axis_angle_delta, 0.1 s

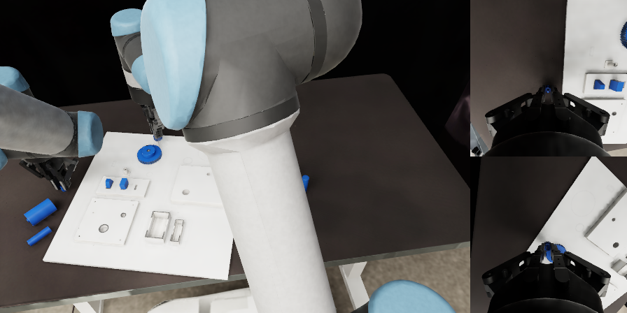R 590 96 62, 0 0 -100, -94 -34 0, 14. L 483 326 28, 0 0 -100, -26 -97 0, 12. Camera -127 -14 708, 67 -8 -74, -15 -99 -2

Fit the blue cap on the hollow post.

right position: 0.0 0.0 -0.6; rotation: 0.61 0.77 -0.20 0.1; gripper: 0.0
left position: 0.0 0.0 0.0; rotation: -0.12 -0.99 -0.01 0.1; gripper: 0.0
